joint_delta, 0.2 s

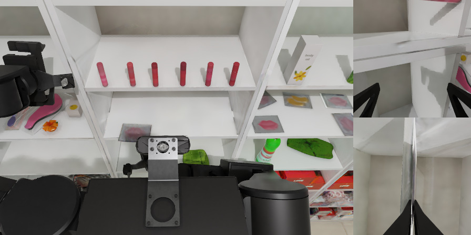R joints -35 16 84 -115 48 13 66, 350 84 4, 90 43 -9, 8 5 100, 3. L joints 87 -76 -38 132 61 -42 -81, 338 294 338, 93 -3 -36, -36 3 -93, 99. Camera -144 -15 715, 65 -2 -76, -2 -100 1

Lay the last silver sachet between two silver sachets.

R487494493466475536523497 L500500500500500500500499
